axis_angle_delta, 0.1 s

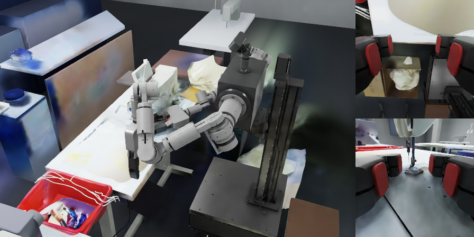R 559 75 167, 66 75 -9, 75 -66 0, 74. L 387 431 210, 2 0 -100, -1 -100 0, 106. Camera -253 1516 1363, 31 -77 -56, -93 -37 0

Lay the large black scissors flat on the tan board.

right position: -0.2 -0.2 0.1; rotation: 0.61 0.69 0.40 0.1; gripper: 7.5
left position: 0.1 -0.1 0.2; rotation: -0.63 -0.78 -0.01 0.1
